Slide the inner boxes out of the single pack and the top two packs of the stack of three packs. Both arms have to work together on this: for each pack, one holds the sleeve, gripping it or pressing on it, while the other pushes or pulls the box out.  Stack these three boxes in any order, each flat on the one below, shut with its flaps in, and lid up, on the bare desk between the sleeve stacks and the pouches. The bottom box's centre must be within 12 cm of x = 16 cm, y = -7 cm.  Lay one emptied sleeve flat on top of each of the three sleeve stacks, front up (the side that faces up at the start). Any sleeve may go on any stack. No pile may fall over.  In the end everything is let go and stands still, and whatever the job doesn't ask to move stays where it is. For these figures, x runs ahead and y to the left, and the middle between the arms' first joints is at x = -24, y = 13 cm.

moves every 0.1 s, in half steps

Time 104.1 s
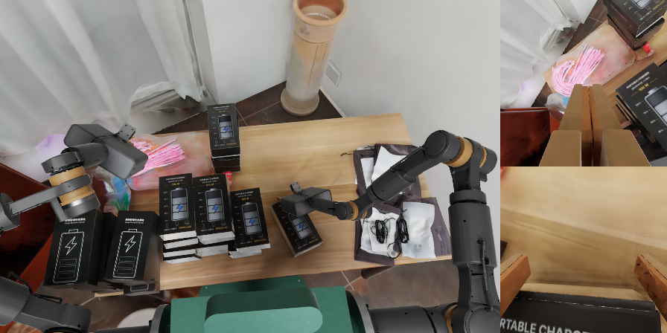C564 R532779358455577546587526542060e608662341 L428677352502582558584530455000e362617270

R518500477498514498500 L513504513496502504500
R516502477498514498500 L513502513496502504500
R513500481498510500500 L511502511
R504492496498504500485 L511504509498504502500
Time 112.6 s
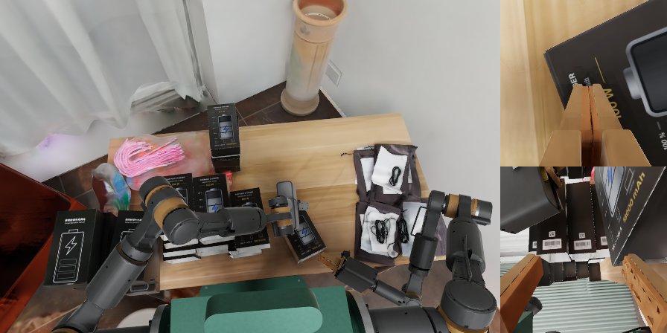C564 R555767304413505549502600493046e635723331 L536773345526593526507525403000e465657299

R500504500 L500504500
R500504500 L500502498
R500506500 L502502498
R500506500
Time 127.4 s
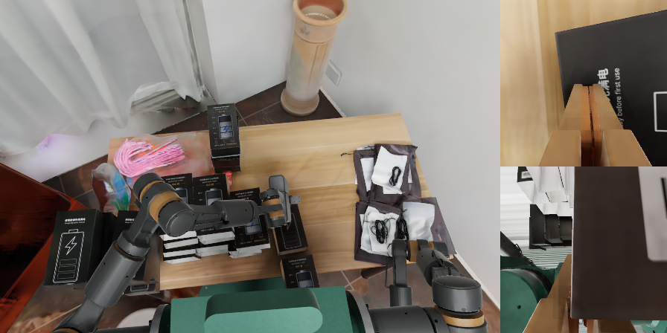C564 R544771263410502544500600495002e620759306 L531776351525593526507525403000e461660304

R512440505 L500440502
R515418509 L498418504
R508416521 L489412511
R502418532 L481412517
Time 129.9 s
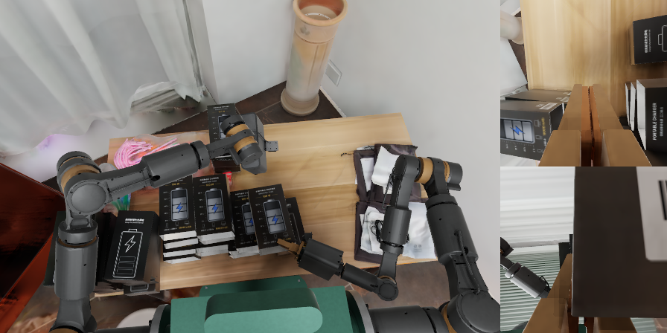C564 R516723306410506542503600491002e603692344 L509717367525593526507525403000e430634306

R427490539498504504500e428428499
R441488532498504504500e442446496
R465490515e466466495
R488494505e486490497
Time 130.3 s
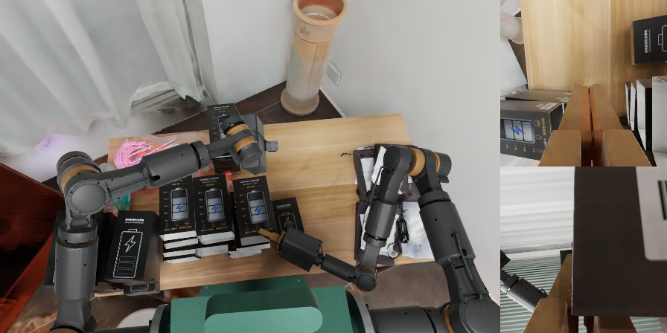C564 R506722311410506544501599490002e593681343 L509717367525593526507525403000e430634306

hold
hold
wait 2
R500510500500502500500
R500518500
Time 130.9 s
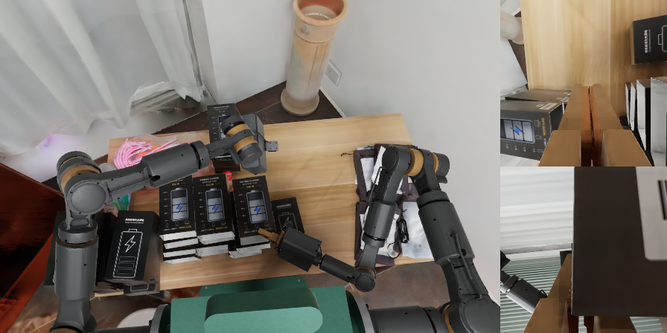C564 R506723311411505544501599490002e592682343 L509717367525593526507525403000e430634306

R498522498
R500522500
R500512500500500500540
R500502500500500500540
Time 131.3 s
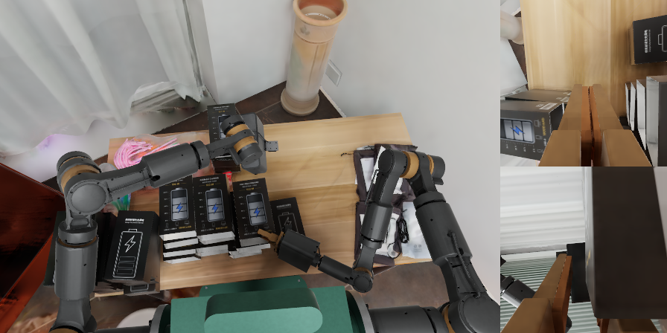C564 R506726312411505545501600490016e591685343 L509717367525593526507525403000e430634306

R500500500500500500540
R500500500500500500540
R500500500500500500529
R500500500500500500518
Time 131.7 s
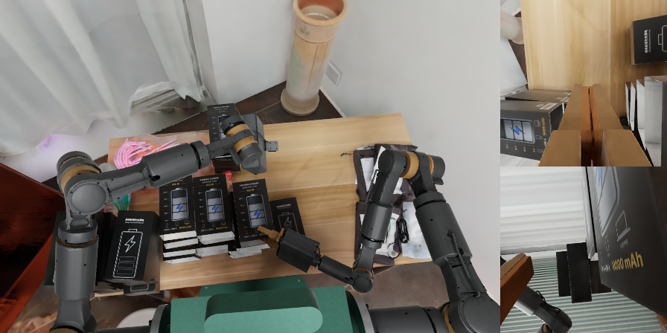C564 R506726312411505545501600490060e591685343 L509717367525593526507525403000e430634306

R500500500500500500506
hold
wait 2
R505500488500500500509
R512500479500500500509
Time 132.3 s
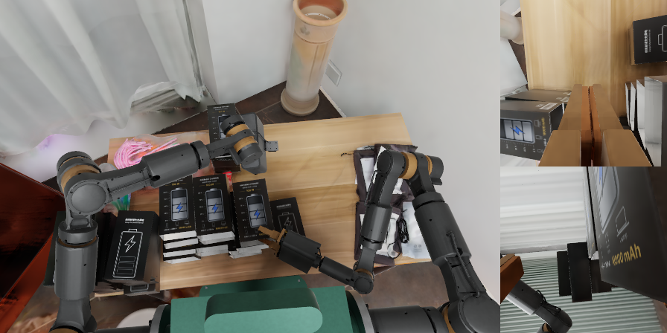C564 R507726310411505545501600490070e591687343 L509717367525593526507525403000e430634306

R512502477
R512500477
R512498477
R510498479
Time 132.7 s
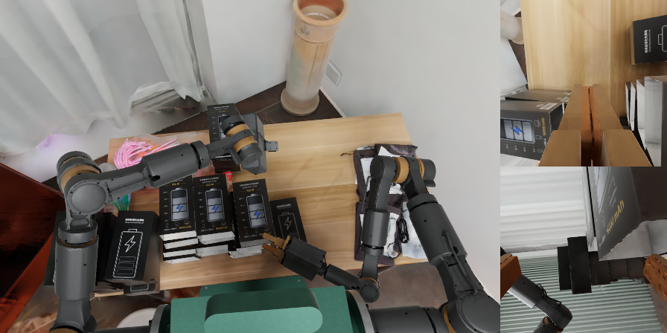C564 R509725305411505545501600490072e588691343 L509717367525593526507525403000e430634306

R507482483
R507466484
R505448492
R500436496
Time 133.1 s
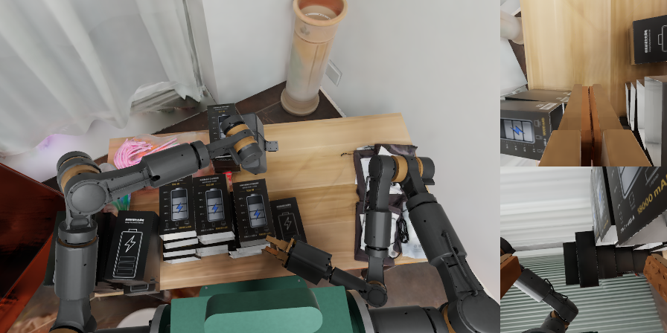C564 R510717302410506544501599490072e587689342 L509717367525593526507525403000e430634306

R500462500
R500492500
hold
hold
R501496510500502504500e512498503
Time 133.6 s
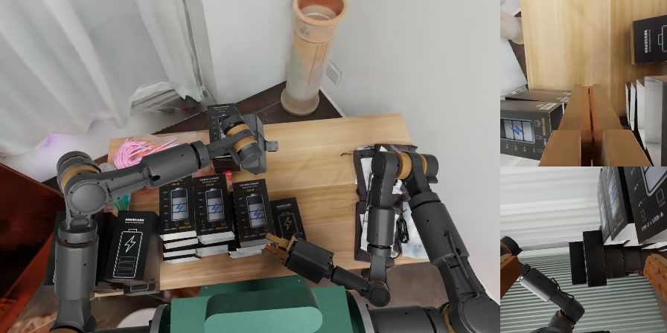C564 R510713303411505545500600490072e589685343 L509717367525593526507525403000e430634306

R503488538501504518500e544496507
R511480571503504534500e585494510
R525480598509502539500e618490509
R542486613517500535500e636486500
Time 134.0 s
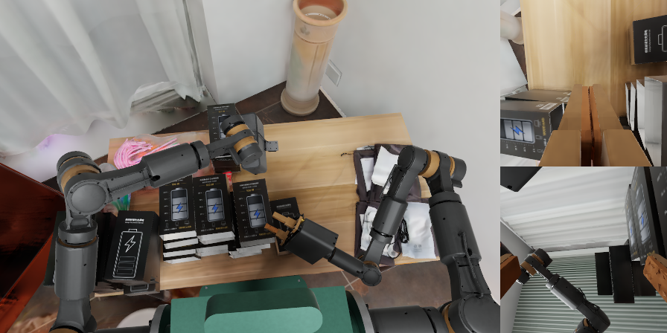C564 R514710319412481544476597494072e607683344 L509717367525593526507525403000e430634306

R559496619522498528500e641486487
R574512616523498514500e638484476
R578524606524500502500e621484469
R570528587518500495500e593488469
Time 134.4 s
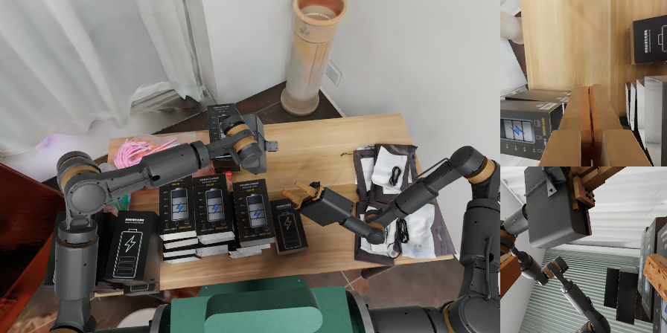C564 R528713341413466537467594508072e633680340 L509717367525593526507525403000e430634306

R548520556510500495500e556492478
R520506522e521498492
R504500504
hold
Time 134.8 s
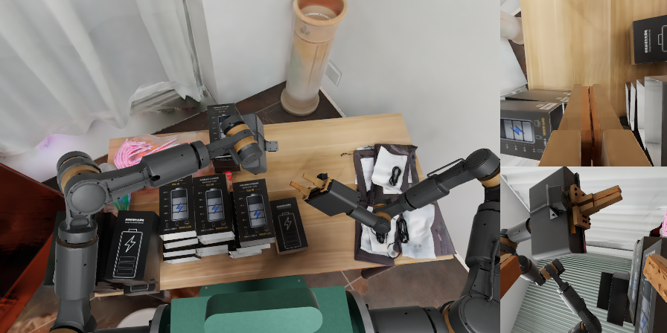C564 R533715346413467536469594512072e640679337 L509717367525593526507525403000e430634306

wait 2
R498504502e498504502
R493520508498498498500e490506505
R487540517498492496500e479508508
R480554525499488492500e471510512
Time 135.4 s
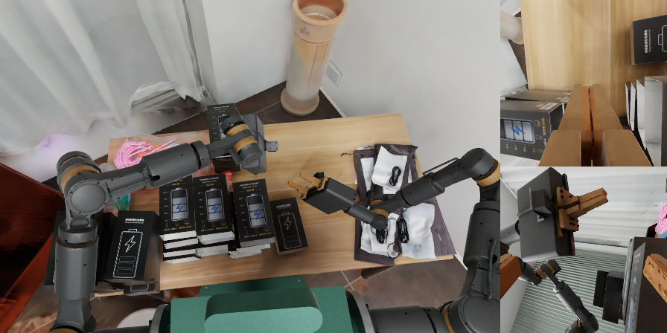C564 R531721349411469533470595510072e636681339 L509717367525593526507525403000e430634306

R476566532499488490500e463512513
R473574542499486488500e455516517
R470580552497484486500e449516516
R467578560497486486500e443518516
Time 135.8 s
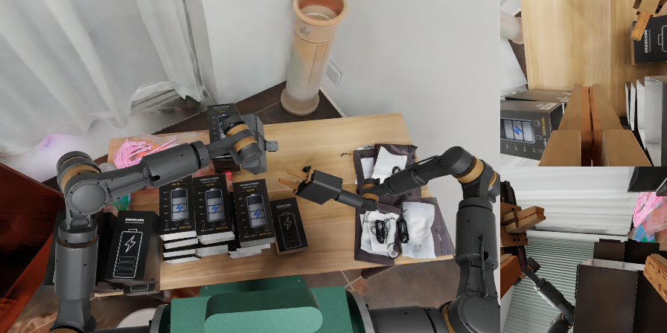C564 R524737360405478524478598505072e627684342 L509717367525593526507525403000e430634306

R463572565497486484500e441520514
R461562571497486484500e439520511
R460552577499490486500e437522509
R458540577499492486500e437522507
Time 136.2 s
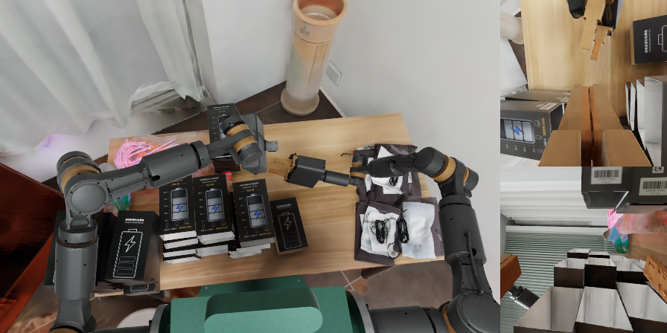C564 R516750376402490515490599500072e613688344 L509717367525593526507525403000e430634306

R456528575499494488500e440520503
R459516571501496490500e442520502
R459506563501498492500e448516500
R464498555498498494500e456514499
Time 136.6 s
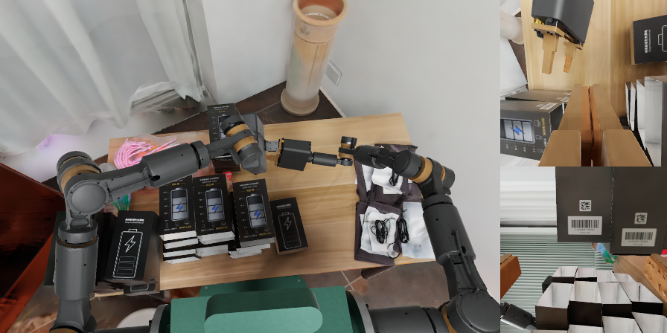C564 R508753391401497513497600499072e602692344 L509717367525593526507525403000e430634306

R469494544e464510497
R476492532500500496500e474506498
R487496517e486500499
R496496506e496502500
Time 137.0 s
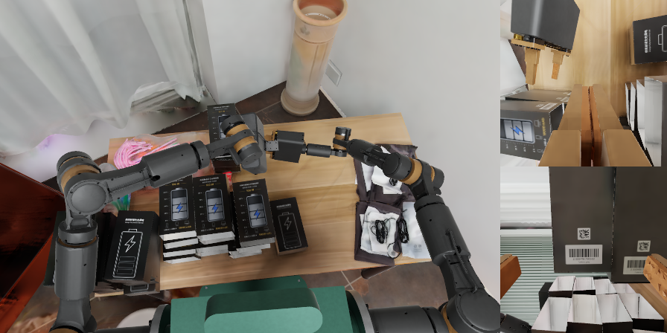C564 R504753397401500513500600499072e597693344 L509717367525593526507525403000e430634306

hold
hold
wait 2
L498500506e500500500
L492504523508500501500e500500500
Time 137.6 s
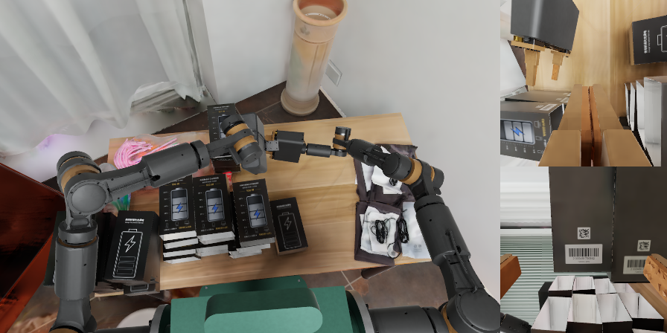C564 R504753397401501512500600499072e597693344 L510717369526593527507526404000e430634306

L483508545518500503500e500496498
L471508562524500506500e502496496
L462508575527502508500e504494494
L456508583531504508500e504494494
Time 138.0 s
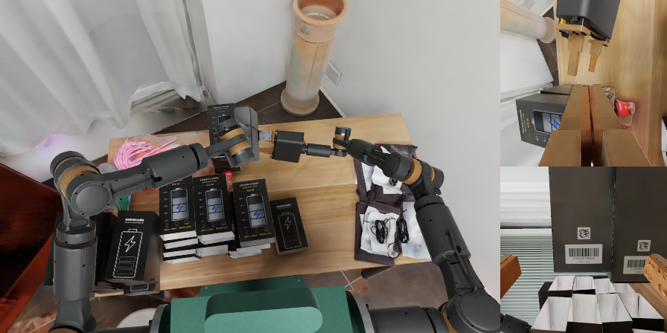C564 R504753397401501512500600499072e597693344 L503719383523587544504545411000e430633305

L454504585535508511500e504492494
L448502582533512513500e507492492
L446504574531516512500e505490492
L445506562529522514500e503490492
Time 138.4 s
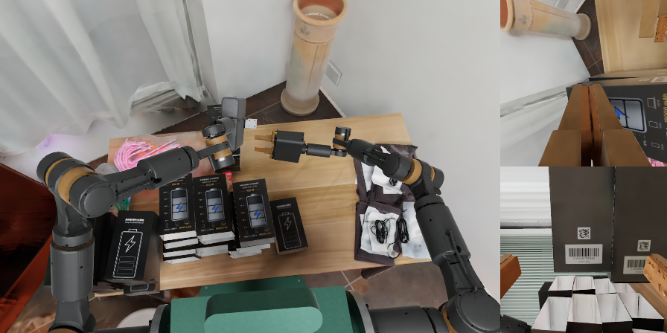C564 R504753397401500512500600499072e597693344 L493719401522574563489566426000e432631304

L444512546523524516500e503490492
L444518530519526515500e502490494
L447524514511528513500e502490494
L442532498503526514500e502492494
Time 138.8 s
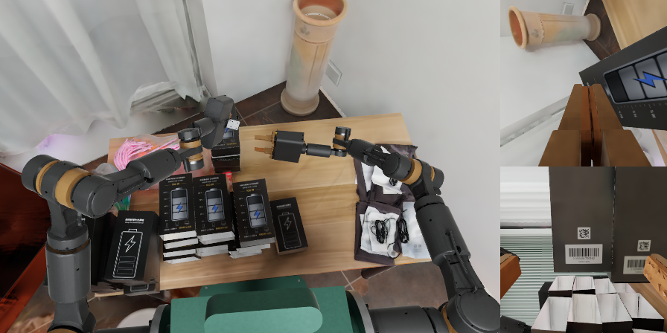C564 R504753397401500513500600499072e597693344 L482724406528570566466572439000e431630303

L443536484499524512500e502492494
L444542470495524510500e509490491
L439548457489526509500e521488486
L438552443485526507500e536486481
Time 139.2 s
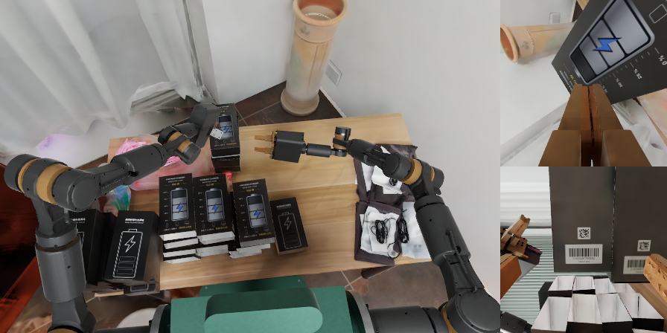C564 R504753397401500512500600499072e597693344 L470731400533574558451566443000e422629305

L444546442484522505500e562484473
L461528459486510501500e613484462
L474516470490508499500e646482457
L483508483496504500500e668480454
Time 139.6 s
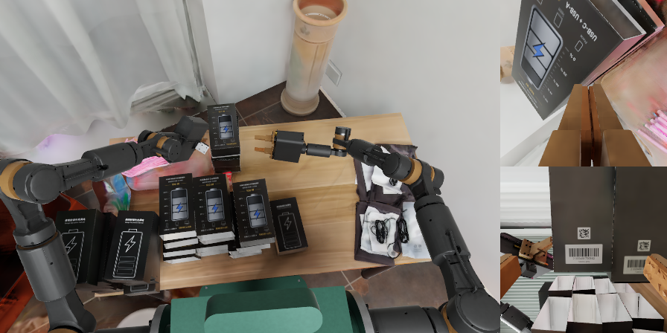C564 R504753397401500512500600499072e597693344 L462738392537580548446560441000e408629307

L494504494e688478452
Le694480452
Le694480452
Le694480452
Le694480452
L496500506e500502502
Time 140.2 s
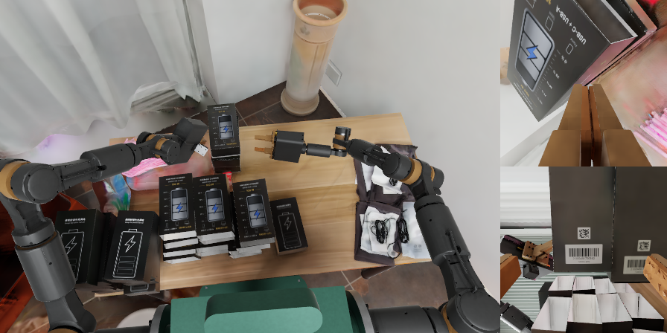C564 R504753397401500513500600499072e597693344 L462738391537580547445560441000e408630307

L483504519504496504500e508502503
L469508534510490507500e522502504
L459510543516488507500e530504504
L454508551517490507500e536508505
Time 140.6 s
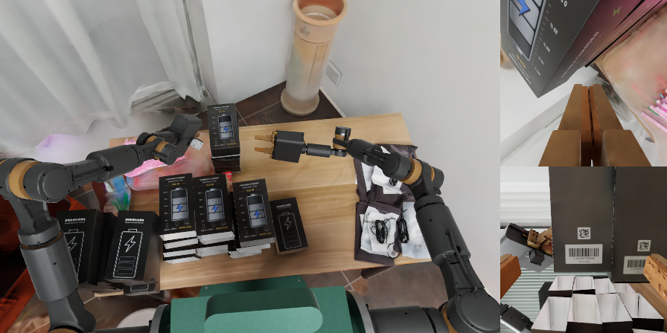C564 R504753397401500513500600499072e597693344 L455739399530577557446563443000e413630308

L458504551517492507500e538510507
L466500548520494503500e544510505
L477500536518498501500e552512504
L490504523514506499500e558514502
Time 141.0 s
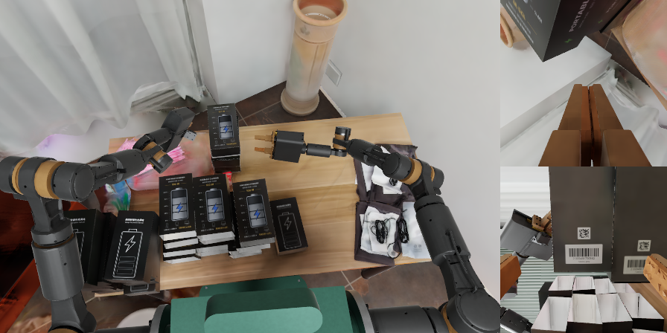C564 R504753397401500513500600499072e597693344 L449739409527568568448570451000e421633309

L497510508506510498500e550516502
L502514496500510496500e542514501
L505518486496510496500e538514501
L506522478492508497500e534514501
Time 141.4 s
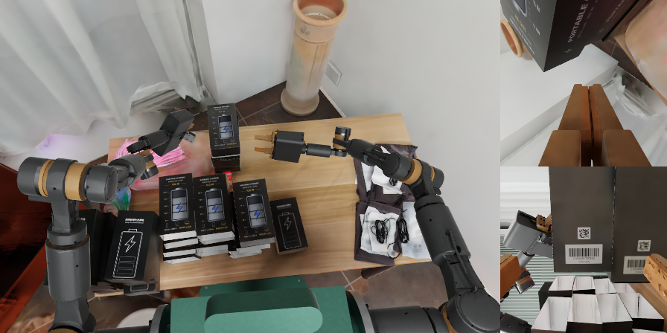C564 R504753397401500513500600499072e597693344 L450741408535567566446572455000e430636309

L504522476490506497500e528512500
L503516480490506497500e520510500
L501510488494504500500e512506501
L498504496e504502500
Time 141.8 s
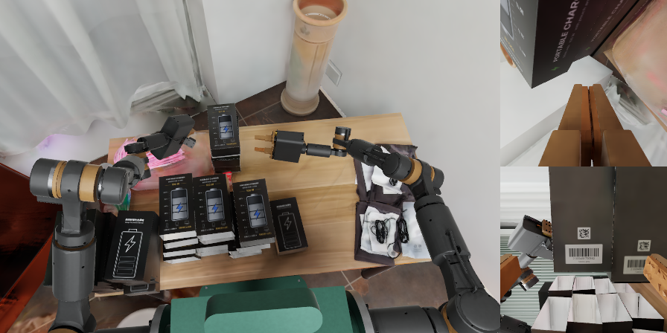C564 R504753397401500513500600499072e597693344 L451744404538570561446570453000e434638309

hold
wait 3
L504500504e502504502
L513498513500506496500e506512506
L524498522496512494500e509524515
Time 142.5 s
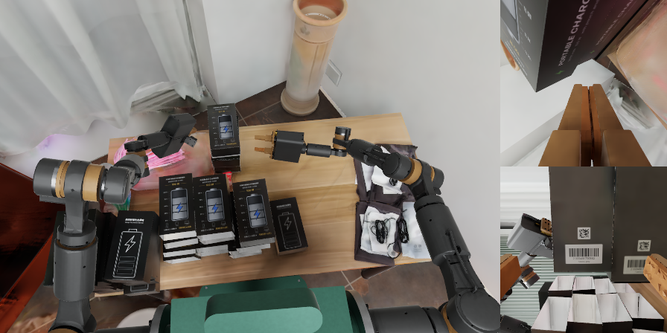C564 R504753397401500513500600499072e597693344 L453744406541569559446571455000e435640310

L528504522492514497500e511532517
L529512516488518499500e513538519
L524522506484518503500e515542519
L514530495481514507500e515540517
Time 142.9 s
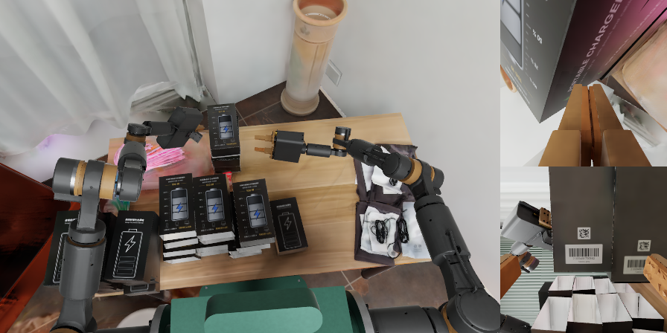C564 R504753397401500513500600499072e597693344 L459747408548575545440566455000e438648314

L507532488479512508500e511536515
L499530486481510511500e507530513
L497518492489504507500e506518506
L498506498e504506502
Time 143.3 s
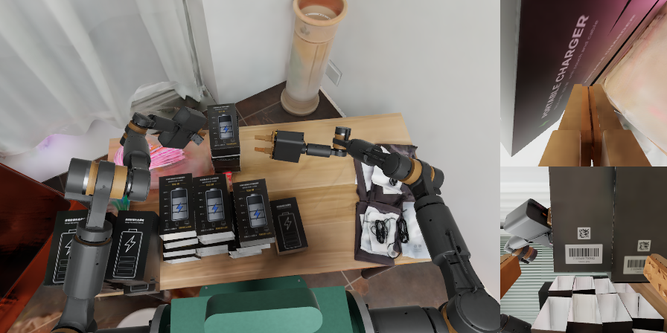C564 R504753397401500513500600499072e597693344 L459752406546582534434557451000e439653316

hold
hold
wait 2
L512502501
L524502502
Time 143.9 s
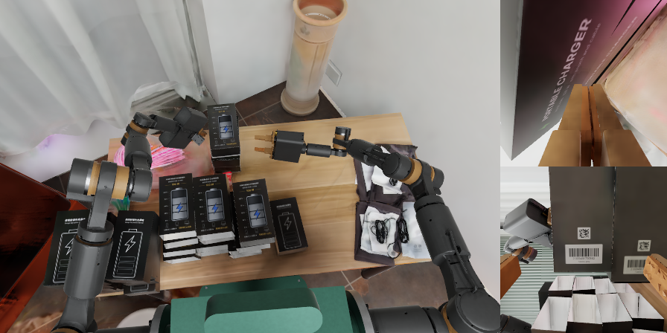C564 R504753397401500513500600499072e597693344 L460752406546582534434557451000e440653316

L522502502
L522502502
L526500504
L522500502
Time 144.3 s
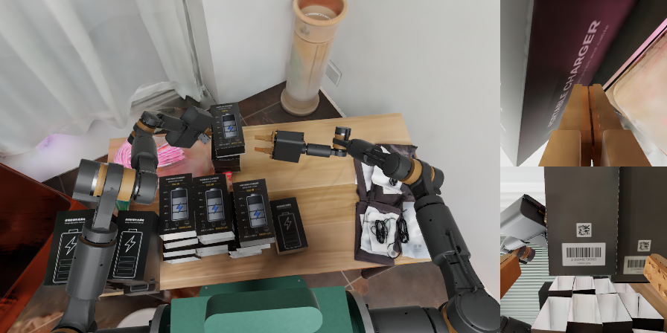C564 R504753397401500513500600499072e597693344 L465752407545582534434557451000e443655316

L522500502
L526500504
L522500502
L500494498
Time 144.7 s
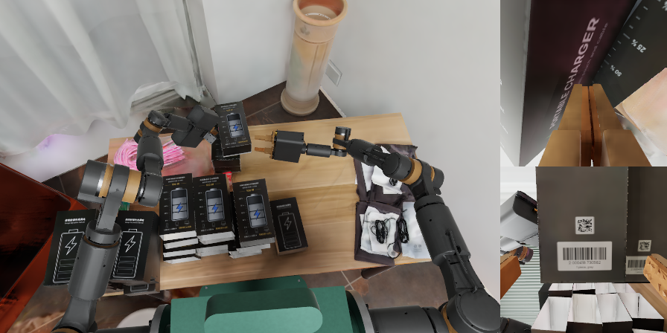C564 R504753397401500513500600499072e597693344 L470752407546582534434557451000e444655315

L482484497
L474456498
L472432498
L484456501
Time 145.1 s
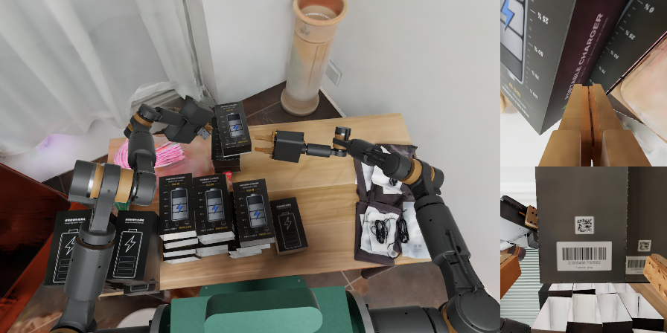C564 R504753397401500513500600499072e597693344 L466743407546582534434557452000e443650313

L496488504
hold
hold
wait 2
R490500505
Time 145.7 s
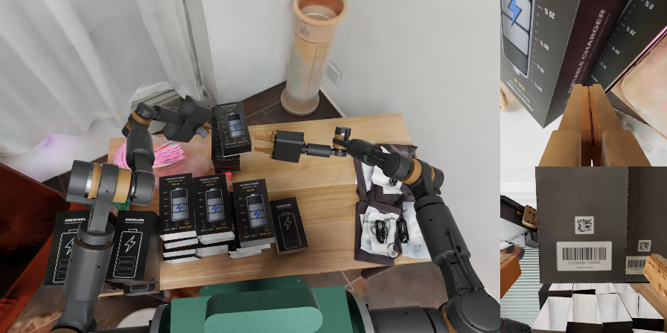C564 R503752397401500513500600499072e597694344 L465742407546582534434557451000e443649313

R479500512
R483500509
R482500505
R476500504
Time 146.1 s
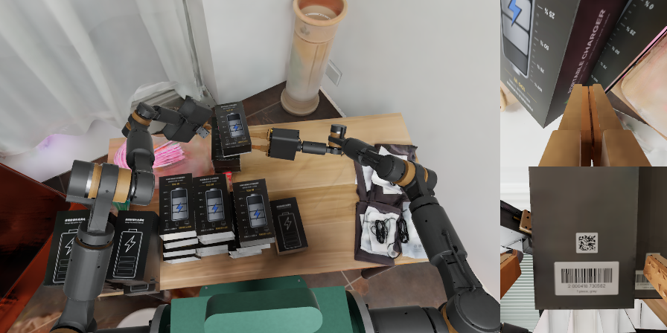C564 R499752399401500513500600499072e593696344 L465742407546582534434557451000e443649313

R480500502
R480500502
R476500502
R482500501
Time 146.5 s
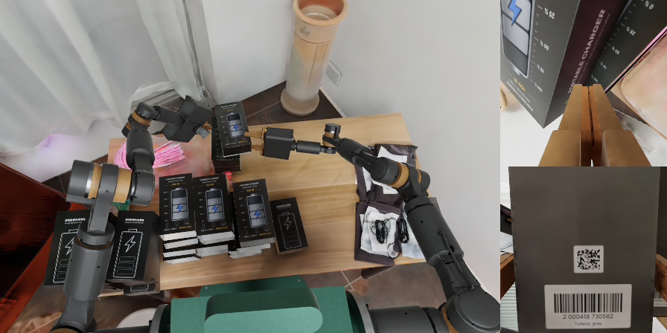C564 R495752400401500513500600499072e590697343 L465742407546582534434557451000e443649313

R492500499500498500495
R498500500500498500495
R500502500500500500493
R500502500500500500493
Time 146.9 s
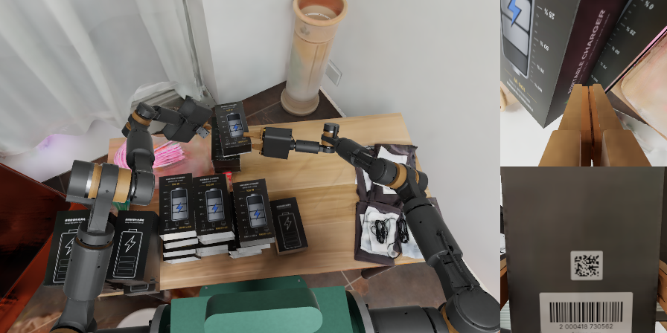C564 R494752400401501512500600499063e589698343 L465742407546582534434557451000e443649313

R500500500500500500493
R500500500500500500493
R500500500500500500495
R500500500500500500495
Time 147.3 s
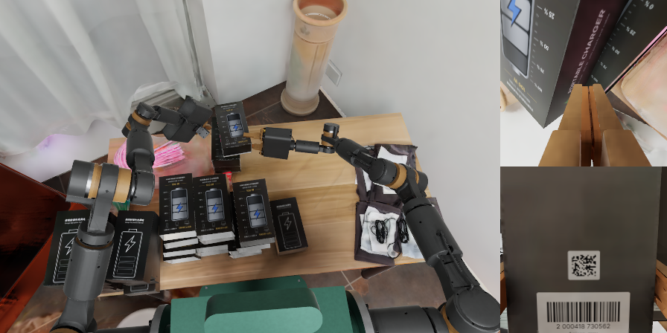C564 R494753400401501512500600499062e590697343 L465742407546582534434557451000e442649313

R502482502500500500506 L505488490502506494540
R502464504 L507478483503510488540
R513438489502496500500 L512462471503514480533
R528420476502494500500 L517448461506520474522
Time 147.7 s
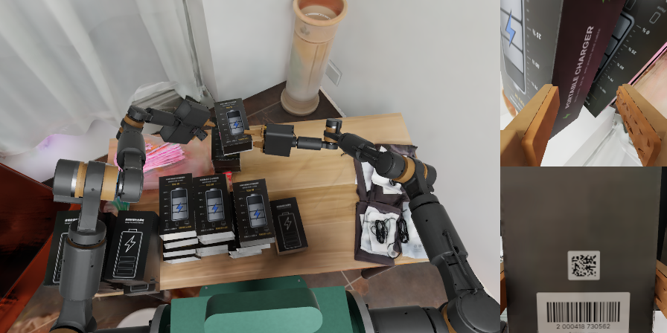C564 R496743398400501510501600498062e593688344 L467737401558576531436565459036e437644313

R539426461500490500500 L517442459506520472511
R546436445500486500500 L517444459506520472500
R549442441502486500500 L519444459506520472500
R549444439502488500500 L519444459506520472500
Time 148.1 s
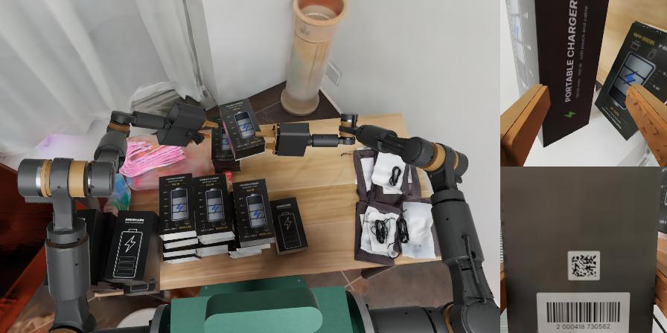C564 R505730386400501499501600499062e602671343 L471724392577560523446579472042e427638312

R549446439500488500500 L519444459506520472500
R549448437500486500500 L519446457506520472500
R547448437502484500500 L519446457506520472500
R547448437502484500500 L519444459506520472500
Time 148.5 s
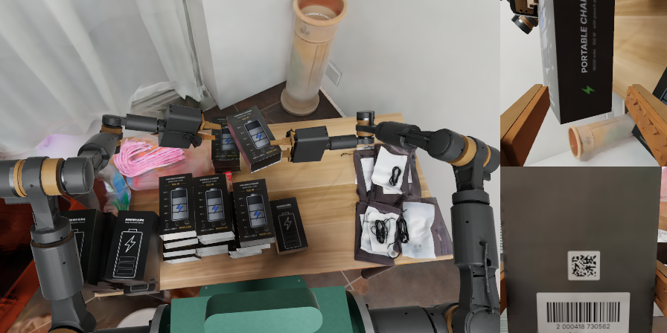C564 R516718371401501488501600499062e610657339 L476712382590541512461591484042e418636313

R545448435500486500500 L523444460506520472500
R543448433500484500500 L525446460506522472500
R539448433502482500500 L531446460506522472500
R535446432502482500500 L537446461506520474500
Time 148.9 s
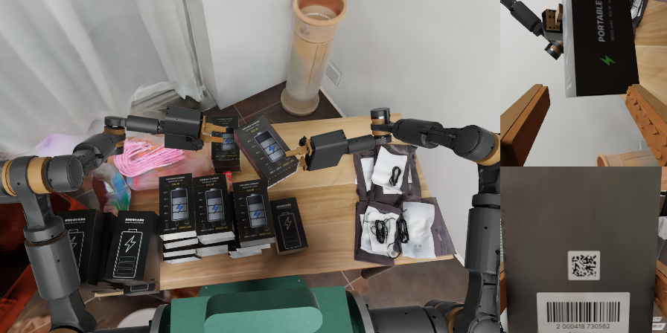C564 R525707356403501474501600499062e615646334 L483700373598521497479598493042e412638314

R529444428500478500500 L549444462506520474500
R524444426500476500500 L557444464508522473500
R512456441500480502500 L548456472506518478500
R507466456500484502500 L538468477503512484500
